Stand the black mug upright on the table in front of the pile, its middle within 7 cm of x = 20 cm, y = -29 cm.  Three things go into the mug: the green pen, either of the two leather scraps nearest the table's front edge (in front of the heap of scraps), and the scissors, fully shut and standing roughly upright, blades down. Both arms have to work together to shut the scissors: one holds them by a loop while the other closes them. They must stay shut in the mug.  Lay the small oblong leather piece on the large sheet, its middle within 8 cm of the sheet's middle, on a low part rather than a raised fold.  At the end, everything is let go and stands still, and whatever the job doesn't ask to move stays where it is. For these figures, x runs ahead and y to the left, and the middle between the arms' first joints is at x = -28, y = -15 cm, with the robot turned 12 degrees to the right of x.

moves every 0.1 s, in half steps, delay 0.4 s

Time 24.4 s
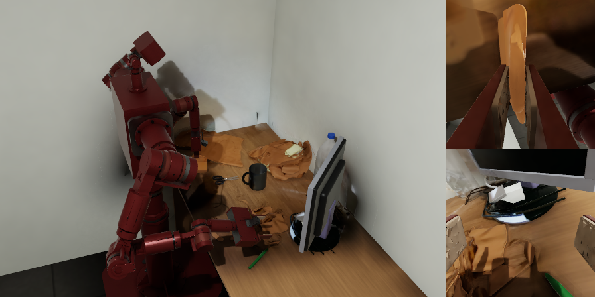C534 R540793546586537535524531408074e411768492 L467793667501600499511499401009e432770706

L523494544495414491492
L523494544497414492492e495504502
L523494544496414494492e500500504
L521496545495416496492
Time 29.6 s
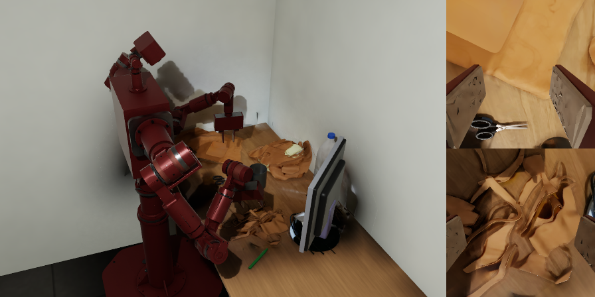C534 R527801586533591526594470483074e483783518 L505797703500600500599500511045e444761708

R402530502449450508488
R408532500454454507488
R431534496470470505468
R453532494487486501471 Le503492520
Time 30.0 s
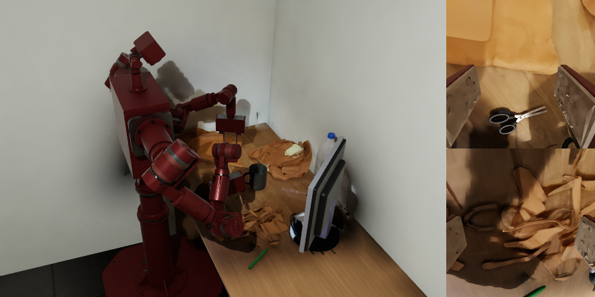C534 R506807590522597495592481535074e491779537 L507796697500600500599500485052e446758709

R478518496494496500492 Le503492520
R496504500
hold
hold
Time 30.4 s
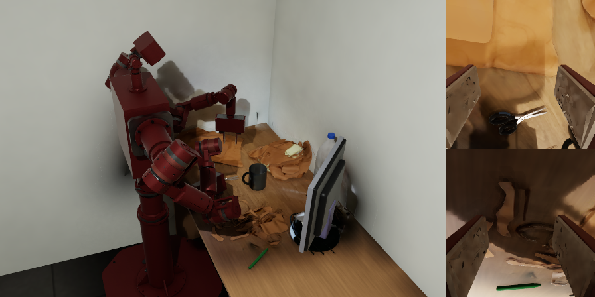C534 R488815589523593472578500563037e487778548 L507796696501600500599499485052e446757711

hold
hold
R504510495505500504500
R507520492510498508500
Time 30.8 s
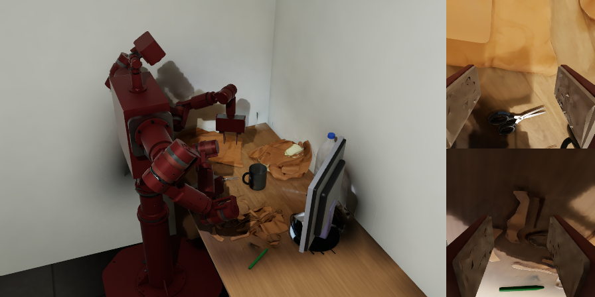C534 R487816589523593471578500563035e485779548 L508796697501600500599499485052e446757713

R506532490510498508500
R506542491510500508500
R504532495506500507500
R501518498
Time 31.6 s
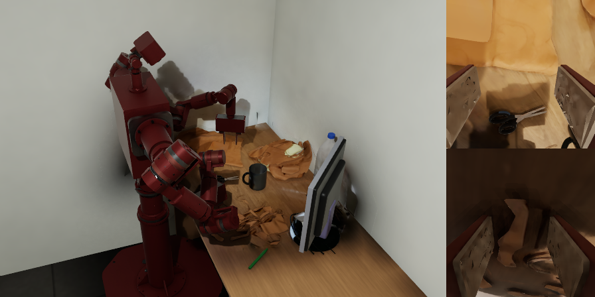C534 R489824588517596480577500563035e485782538 L507796697501600500599499485052e446757713

hold
hold
R499500502500500500466
R499500502500500500466
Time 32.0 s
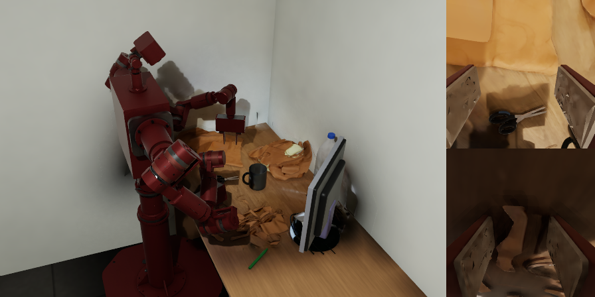C534 R489824588517597480578500563034e485782537 L507796697501600500599499485052e446757713

R498500499500500500488
R498500499500498500488
R500498500500500500489
hold
hold
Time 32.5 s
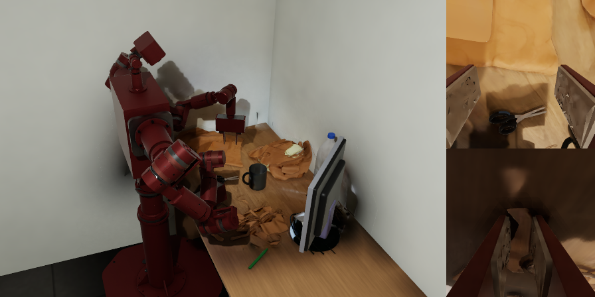C534 R489824588517597480578500563012e485782538 L507796697501600500599499485052e446757713

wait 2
R499488502
R499474504
R507442520508508497490
R517416537515516495490
R533412552525526493490
R546412564534536490490
R558430571546548488490
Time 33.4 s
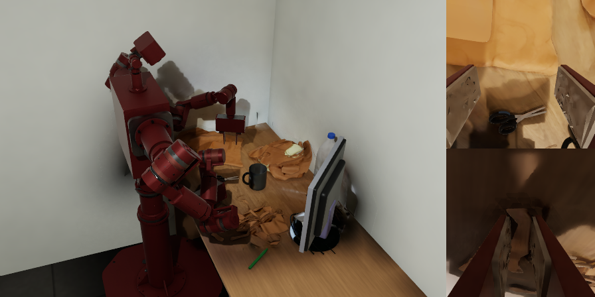C534 R489820588517597480578499562012e486781540 L507796697501600500599499485052e446757713

R569446575553558485490
R571450576554560483490
R569452575554560483490
R573452575554560483490
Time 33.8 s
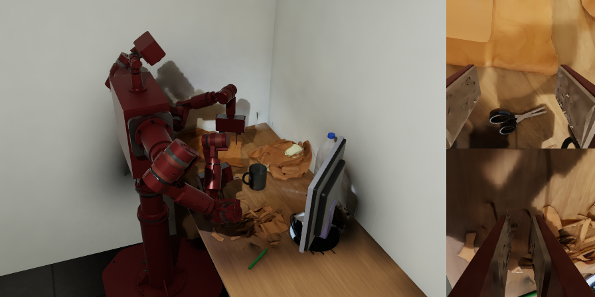C534 R497802601520598498590482540011e488777549 L508796697501600500599499485052e446757713

R572452574553558485490e478504513
R570452573554558483490e476502516
R572452574554558483490
R572464574547550484490
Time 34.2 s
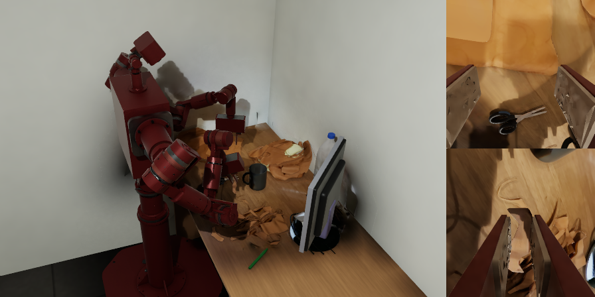C534 R515789619542587526590464476011e484777552 L508796697501600500599499485052e446757713

R572478574540544486490
R570498573532534491490
R566516572523524492490e519476533
R540550544511514494490e519492506
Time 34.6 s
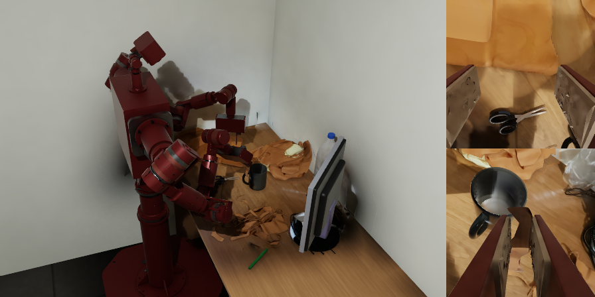C534 R529780634563570535568473432011e479777556 L508796697501600500599499485052e446757713

R516578515
R503578503
R500572500
R500554500
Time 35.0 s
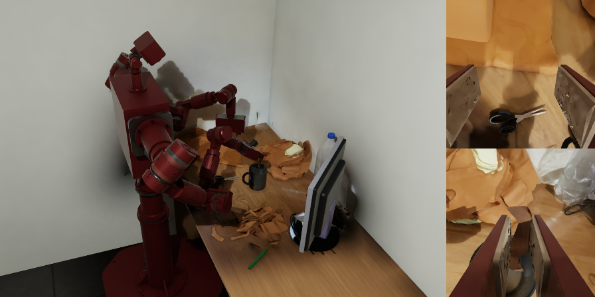C534 R543782649575557532547486413011e478775562 L508796697501600500599499485052e446757713

R501538498e512504487
R501518498e514500491
hold
hold
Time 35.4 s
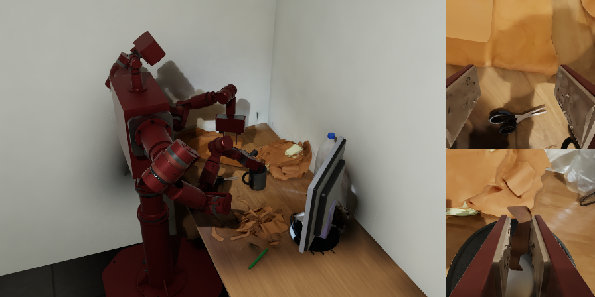C534 R544798650576557532547486413011e478777559 L508796697501600500599499485052e446757713

hold
hold
R496508499
R493514495
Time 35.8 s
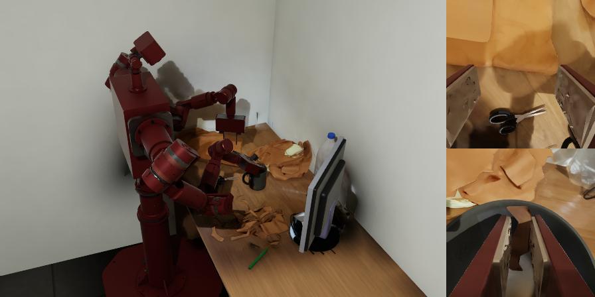C534 R545802649576557531547486413011e479777558 L508796697501600500599499485052e446757713

R497510497500500500514
R501504498500500500506
Re512498496
Re512498496
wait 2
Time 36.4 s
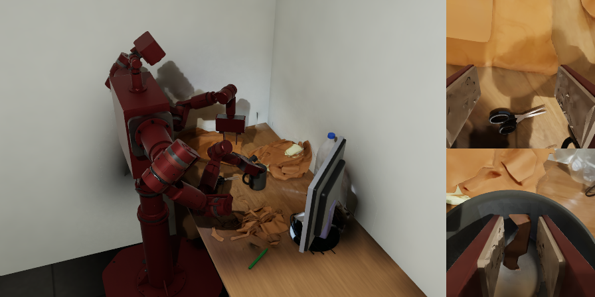C534 R544803649576557531547486413020e478778557 L508796697501600500599499485052e446757713

hold
hold
R489484496
R480466492
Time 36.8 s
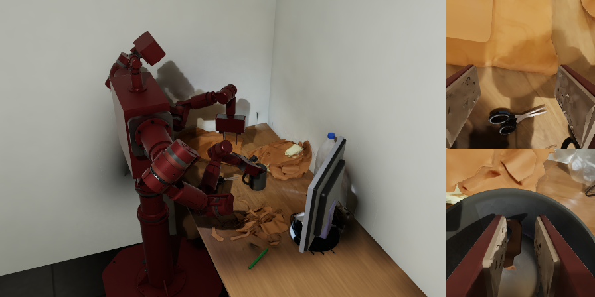C534 R544804649576557531547486413017e479778556 L508796697501600500599499485052e446757713

R475456466497498507500
R469450442492496514500
R489476405483494526500
R508504378477490536500e548500450
R516510369475490540500
R514508368474490539500
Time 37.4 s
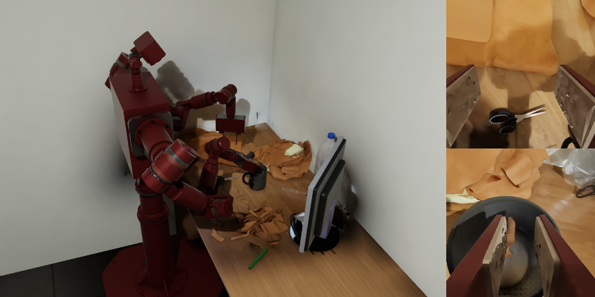C534 R539795644574560531549485414017e480778554 L508796697501600500599499485052e446757713

R512512369474490537500
R509512370474490537500
R509516370475490535500
R508518372478492532500
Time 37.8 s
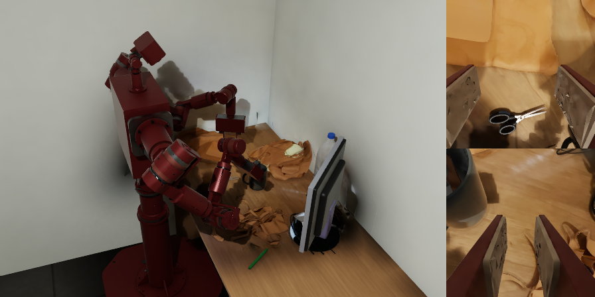C534 R540796615549585522561485422017e490777544 L508796697501600500599499485052e446757713

R505524369478492532500
R505524370478492532500
R502526372479492530500
R502528372479492530500
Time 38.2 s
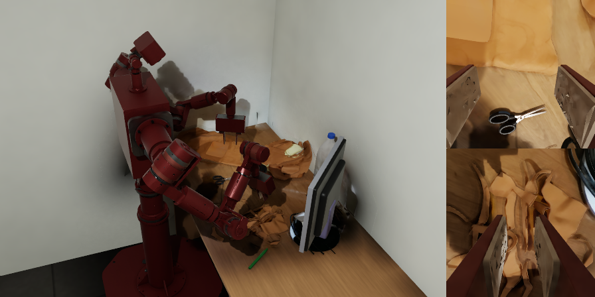C534 R541799587523597508570489430017e500774532 L508796697501600500599499485052e446757713

R499540383481494525508
R493548400486496520508
R490548429490496513511
R491544453495498507509
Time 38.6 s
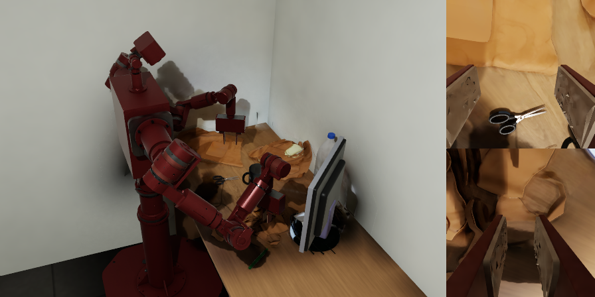C534 R542805559499600493577497437017e504772518 L508796697501600500599499485052e446757713

R492524477
R496504494
hold
hold
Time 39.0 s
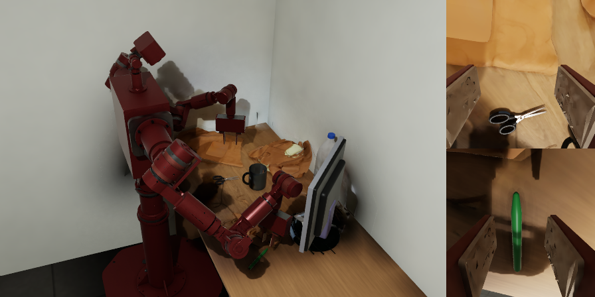C534 R540815543489598486579500439033e503772508 L508796697501600500599499485052e446757713

hold
R496508499
R492516499501502498500
R488528497503502497500
R486538499506502496500
R490532498
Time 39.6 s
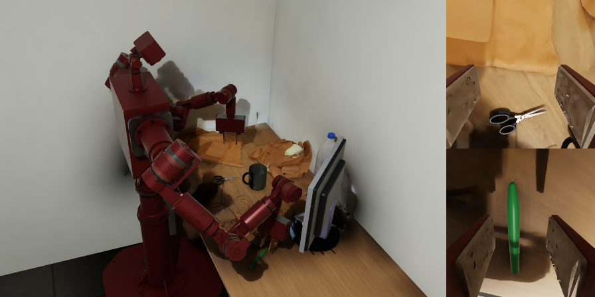C534 R540816541488598485579500439033e501773506 L508796697501600500599499485052e446757713

R496524499
R500516500
R500508500
hold
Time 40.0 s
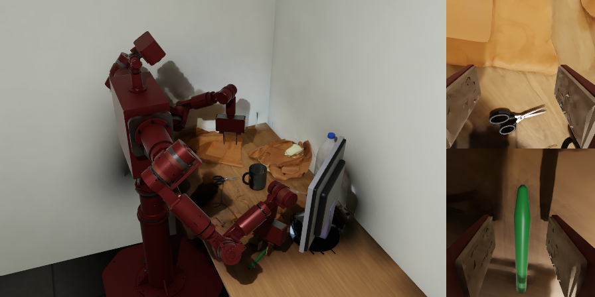C534 R537823541490599488578500438033e497775504 L508796697501600500599499485052e446757713

hold
hold
hold
R500502500500500500466
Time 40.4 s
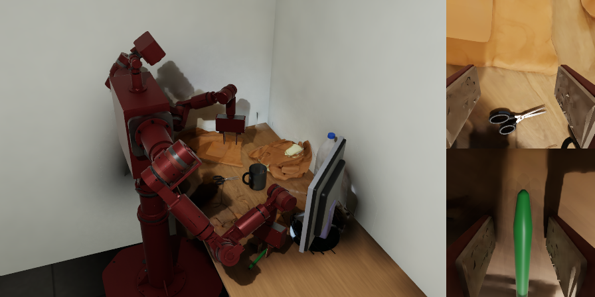C534 R537825541490599488578500438033e495775503 L508796697501600500599499485052e446757713

R500500500500500500466
R500500500500500500490
R500500500500500500490
R500500500500500500490
hold
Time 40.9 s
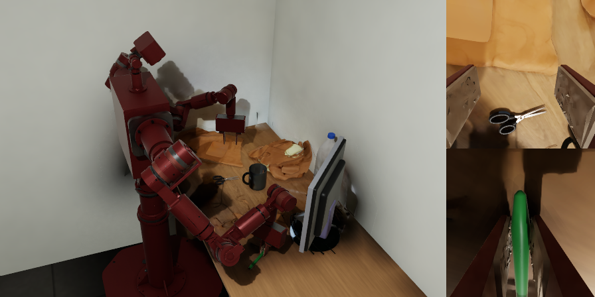C534 R537825541490599488578500438011e496775503 L508796697501600500599499485052e446757713

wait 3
R502482505503498499490
R506462511507496499490
R510430528516492498490
R514402540523490496490
R512408567533486494490
R507422591540482492490
R502436608544480492490
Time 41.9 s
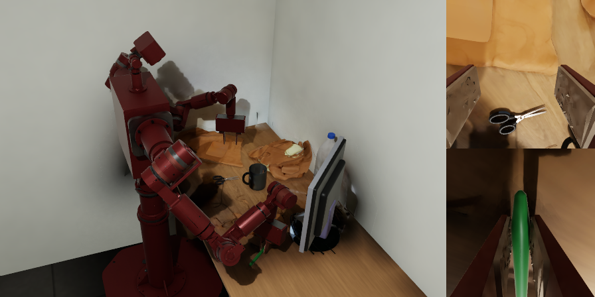C534 R538817545491599494580503441011e498774505 L508796697501600500599499485052e446757713

R499444620547478491490
R496448623547478491490
R494448623546480493490
R494446623546480493490
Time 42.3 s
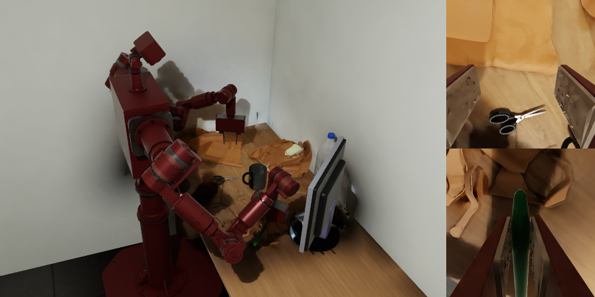C534 R540801559495598517586513451011e501773509 L508796697501600500599499485052e446757713

R496446623547478491490
R494446623547478491490
R494446623546480493490
R495446621546480493490
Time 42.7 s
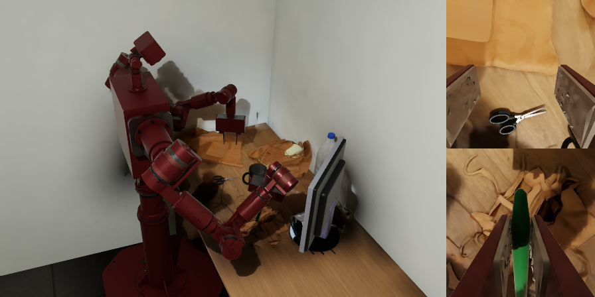C534 R540787589496584554595520475010e500774520 L508796697501600500599499485052e446757713

R495446621546478493490
R495452621546480493490
R493458620545480494490
R493480615536484495490
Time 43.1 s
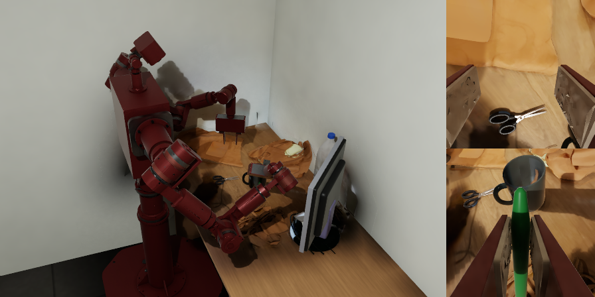C534 R539777613491564576598518496010e497775530 L508796697501600500599499485052e446757713

R494498612527488496490
R494534579518492499490
R496560548511494500490
R500584522
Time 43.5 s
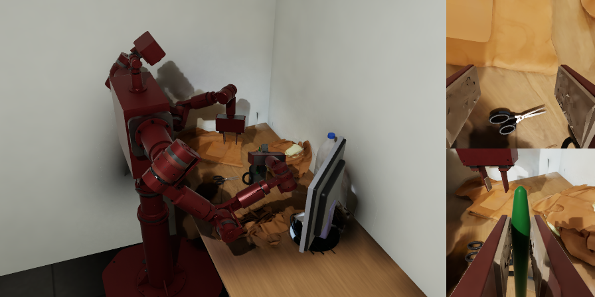C534 R538769639481536591598510517010e495774543 L508796697501600500599499485052e446757713

R499596504
R500586500
R500574500
R500554500
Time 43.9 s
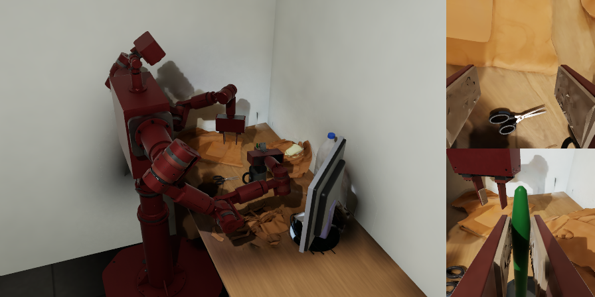C534 R537780654476525594597505524010e493772552 L508796697501600500599499485052e446757713

R500536500
R500516500
hold
hold
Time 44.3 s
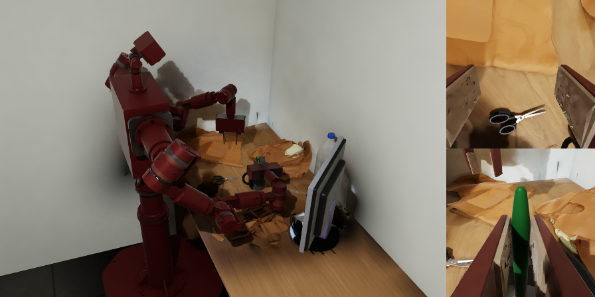C534 R536797654475525594597506524010e492773552 L508796697501600500599499485052e446757713

hold
R500500500500502500514
R501500498500500500508
hold
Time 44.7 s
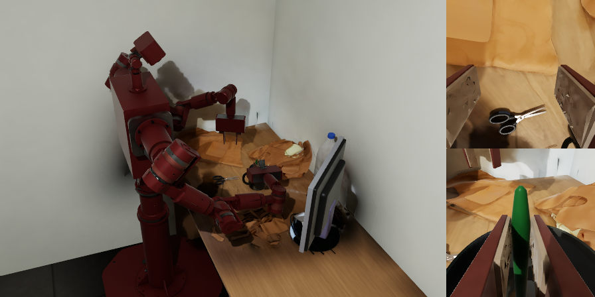C534 R537798654475524594597506524010e493772552 L508796697501600500599499485052e446757713

hold
hold
hold
R506492481
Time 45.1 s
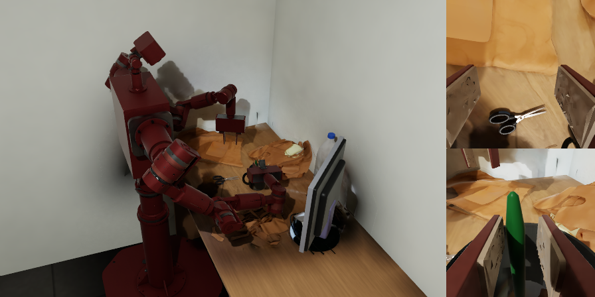C534 R537798654476524594597506523019e492772552 L508796697501600500599499485052e446757713

R509484462
R491480462494488487500
R472476467488476476500
R437486507478460457500
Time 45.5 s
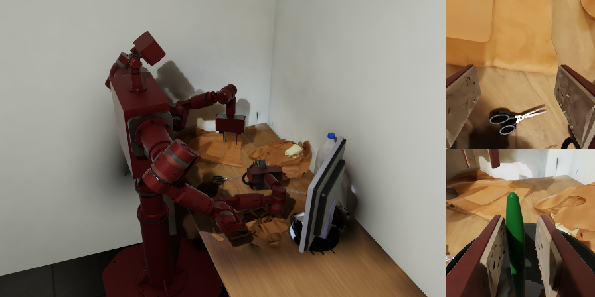C534 R537797653475524594597506524019e493773551 L508796697501600500599499485052e446757713

R406500546473444439500
R403510549472442435500
R411516540473444433500
R420526533473446429500
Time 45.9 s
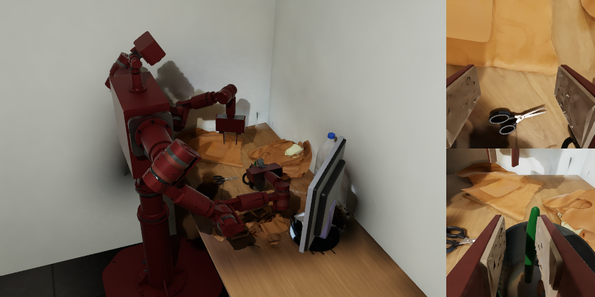C534 R531794648466539585591491541019e495772550 L508796697501600500599499485052e446757713

R429532527473448427500
R440542521476448426500
R447550520478450426500
R455558516480460436500
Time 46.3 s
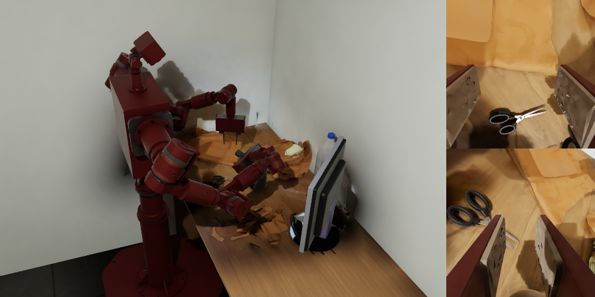C534 R513797656462570560558468575018e498767559 L508796697501600500599499485052e446757713

R461562517485466447500
R471552514491482473500
R478540513498496495500
R489522506
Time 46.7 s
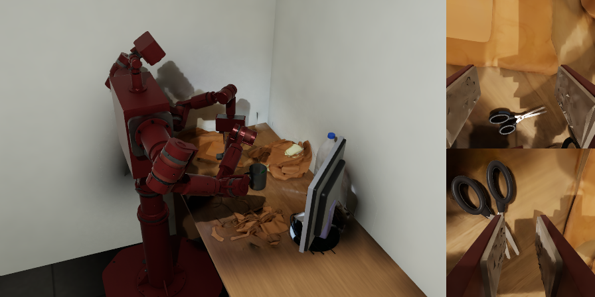C534 R500808661490593535506466594018e495763569 L508796697501600500599499485052e446757713

R498506499
hold
hold
hold
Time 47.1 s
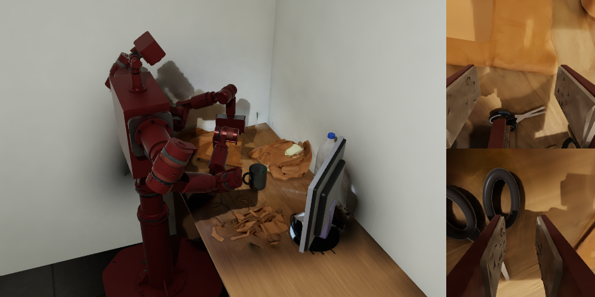C534 R494818664504596529489471595018e489763573 L508796697501600500599499485052e446757713

R497506503
R493510508
R491512507
R491514505
R495508502
hold
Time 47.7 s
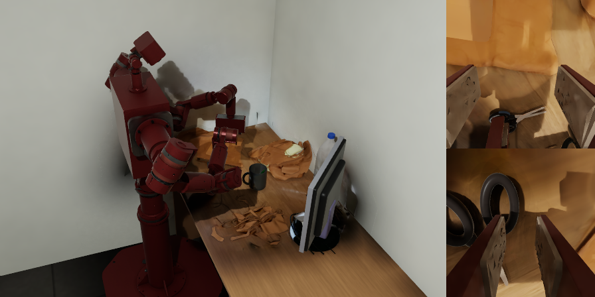C534 R493819665504596529489471595018e488763573 L508796697501600500599499485052e446757713

hold
hold
R500506500
R498510499
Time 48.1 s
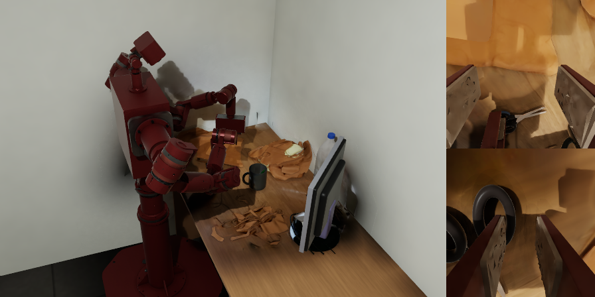C534 R492821665504596529489471595018e487764574 L508796697501600500599499485052e446757713

R494512498
R492512499
R496512500
R498512499
R499508497500498500482
R499506497500498500482
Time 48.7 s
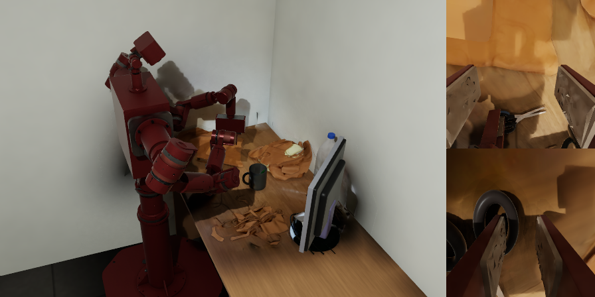C534 R491822666504595530489471595018e486764573 L508796697501600500599499485052e446757713

R496510494499498502494
R499502497500500500495
R499504497498500499495
R499504497
